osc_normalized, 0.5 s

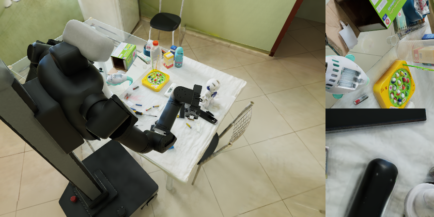R 509 -224 39, 28 15 -95, 51 -86 1, 21. L 260 453 209, 74 -31 -60, -37 -93 2, 18. Camera -128 -625 1090, 42 44 -80, 73 -68 1

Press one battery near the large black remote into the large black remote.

[-0.020, -0.002, -0.014, 0.004, 0.017, -0.070, 0.52, 0.000, 0.000, 0.000, 0.000, 0.000, 0.000, 0.61]
